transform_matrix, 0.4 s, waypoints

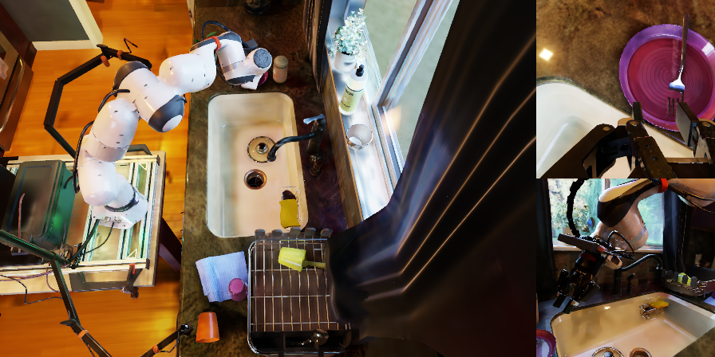R 473 564 133, -20 57 -80, 86 49 13, 36. Camera 522 -549 1284, 3 45 -89, 100 -3 2
matrix: -0.470 0.859 -0.203 0.473 0.656 0.494 0.570 0.564 0.590 0.135 -0.796 0.133; gripper: 0.036

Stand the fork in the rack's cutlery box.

matrix: -0.365 0.914 -0.179 0.509 0.676 0.392 0.624 0.633 0.640 0.106 -0.761 0.086
